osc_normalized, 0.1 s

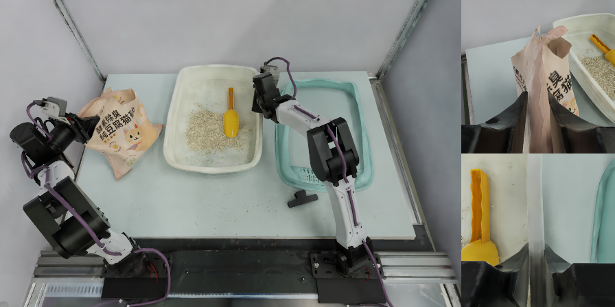R 560 -70 69, 78 10 -62, -1 -99 -16, 14. L 382 442 232, 92 -38 -5, -38 -92 4, 20. Camera -174 5 949, 51 3 -86, 1 -100 -3

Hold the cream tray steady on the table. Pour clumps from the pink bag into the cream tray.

[0.000, 0.000, 0.000, 0.000, 0.000, 0.000, 1.00, 0.000, 0.000, 0.000, -0.003, 0.004, -0.003, 1.00]
